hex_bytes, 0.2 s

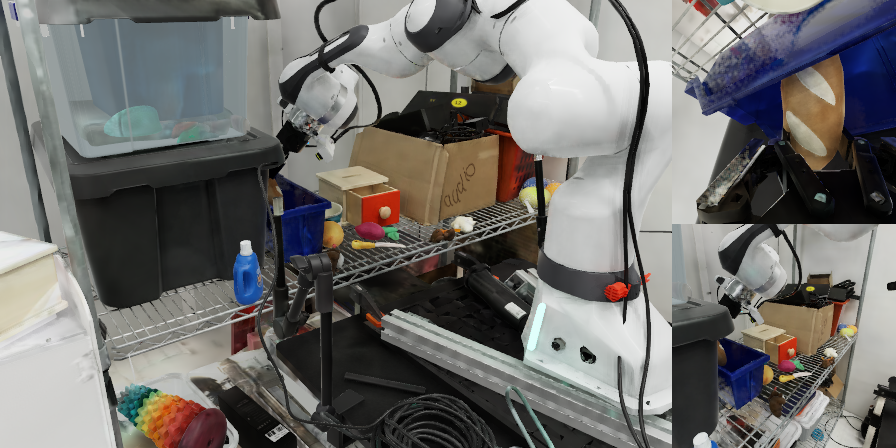R -190 422 1375, -61 79 2, -2 1 -100, 50. Camera 569, 0 37 93, 100 1 0

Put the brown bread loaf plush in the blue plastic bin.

8347F88717F57F4807E3C
